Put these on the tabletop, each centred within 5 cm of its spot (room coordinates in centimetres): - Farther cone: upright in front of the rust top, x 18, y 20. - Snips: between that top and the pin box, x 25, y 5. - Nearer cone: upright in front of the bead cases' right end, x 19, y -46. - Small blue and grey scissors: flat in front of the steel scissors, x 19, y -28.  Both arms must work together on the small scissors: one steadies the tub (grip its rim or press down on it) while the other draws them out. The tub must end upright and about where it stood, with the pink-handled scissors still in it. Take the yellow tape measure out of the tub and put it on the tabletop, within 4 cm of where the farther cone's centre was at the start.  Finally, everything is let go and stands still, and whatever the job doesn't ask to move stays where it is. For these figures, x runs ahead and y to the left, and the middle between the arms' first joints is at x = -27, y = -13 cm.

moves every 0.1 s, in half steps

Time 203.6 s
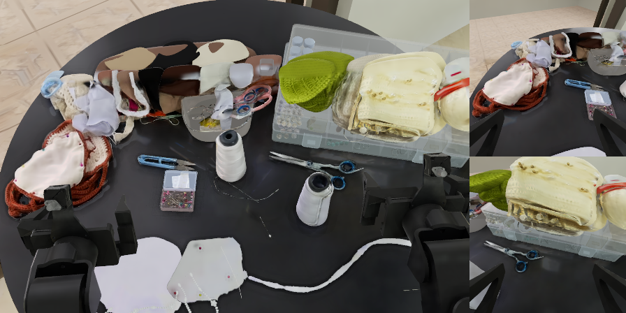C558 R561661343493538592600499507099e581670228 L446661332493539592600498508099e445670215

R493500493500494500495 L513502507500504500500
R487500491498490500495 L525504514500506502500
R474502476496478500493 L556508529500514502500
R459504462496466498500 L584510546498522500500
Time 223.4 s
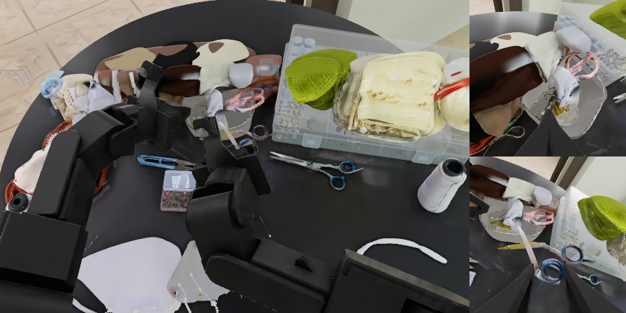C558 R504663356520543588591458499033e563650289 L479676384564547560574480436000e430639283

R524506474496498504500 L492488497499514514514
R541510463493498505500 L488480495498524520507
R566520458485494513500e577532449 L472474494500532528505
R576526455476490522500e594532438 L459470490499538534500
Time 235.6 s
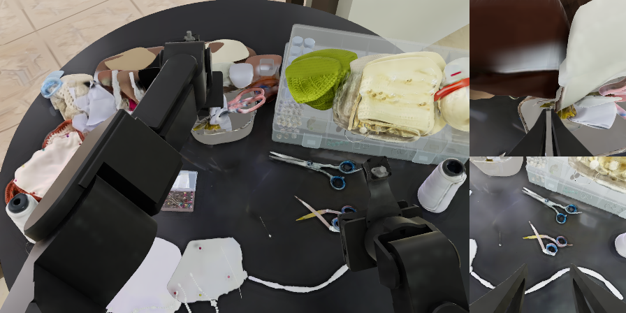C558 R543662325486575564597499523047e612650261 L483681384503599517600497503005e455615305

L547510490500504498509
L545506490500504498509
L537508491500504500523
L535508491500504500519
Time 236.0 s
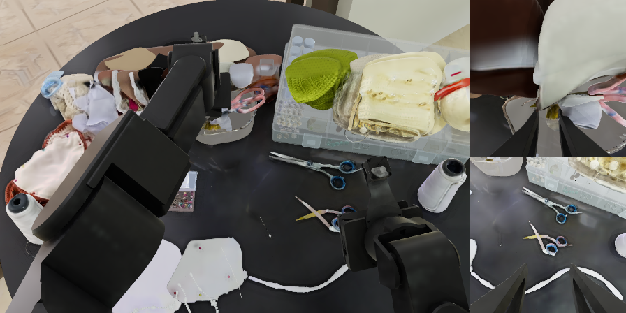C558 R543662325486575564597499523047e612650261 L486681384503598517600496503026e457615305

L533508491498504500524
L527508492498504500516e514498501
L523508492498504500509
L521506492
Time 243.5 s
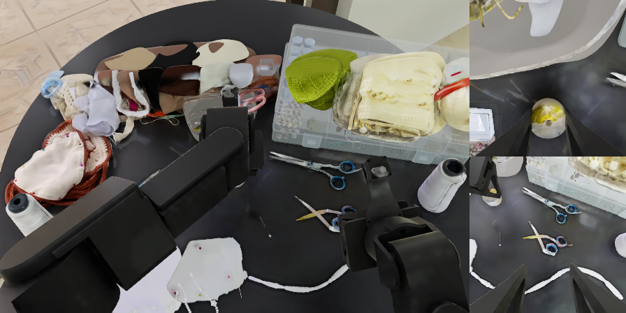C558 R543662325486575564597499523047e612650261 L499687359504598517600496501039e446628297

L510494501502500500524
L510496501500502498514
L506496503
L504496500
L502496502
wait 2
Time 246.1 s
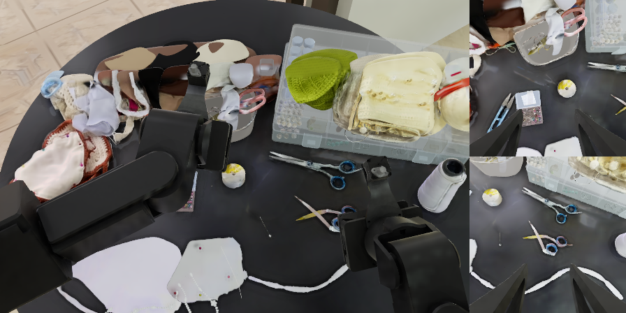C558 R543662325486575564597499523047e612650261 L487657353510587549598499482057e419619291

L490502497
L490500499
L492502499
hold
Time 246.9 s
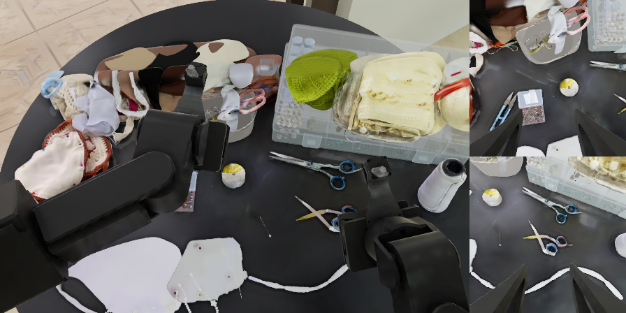C558 R543662325486575564597499523047e612650261 L485657353509587549598499482057e418618291

hold
hold
hold
hold
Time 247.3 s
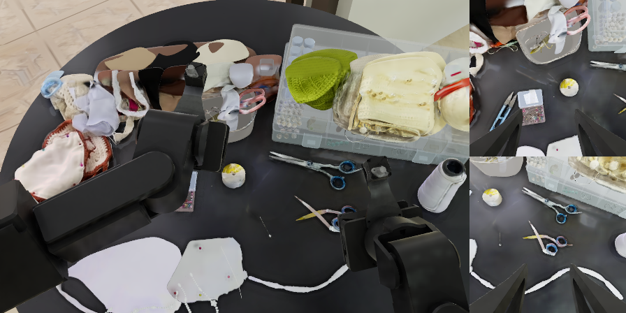C558 R543662325486575564597499523047e612650261 L485657353509587549598499482057e418618291

hold
hold
hold
hold
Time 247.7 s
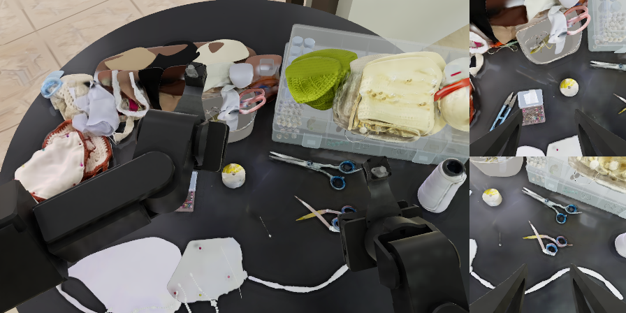C558 R543662325486575564597499523047e612650261 L485657353509587549598499482057e418618291

done
